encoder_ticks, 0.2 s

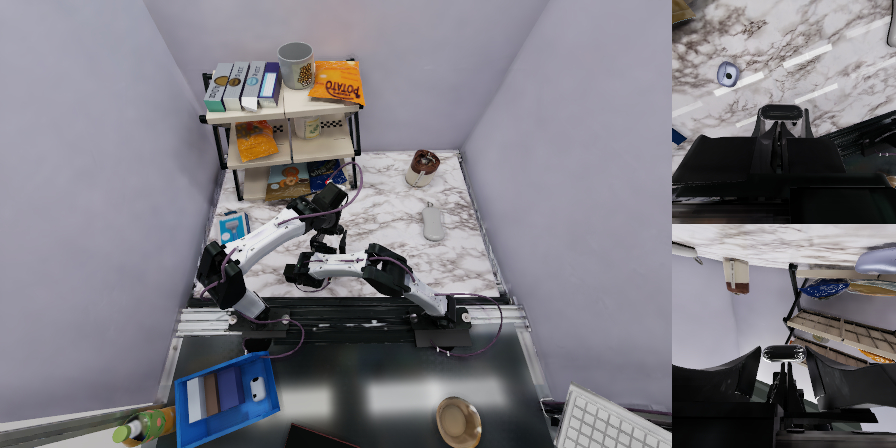R joints 76 136 104 -78 71 -76, 266 49 138, 88 -35 -31, 32 94 -14, 69. L joints -45 88 76 -46 -8 -27, 265 55 172, 46 -26 -85, -31 -94 12, 0. Camera -166 47 964, 49 0 -87, -1 -100 0
2908,3601,3227,1160,2858,1180,69,1533,3054,2913,1521,1961,1745,0

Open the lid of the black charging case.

2913,3602,3232,1156,2862,1181,27,1550,3086,2953,1530,1969,1757,0
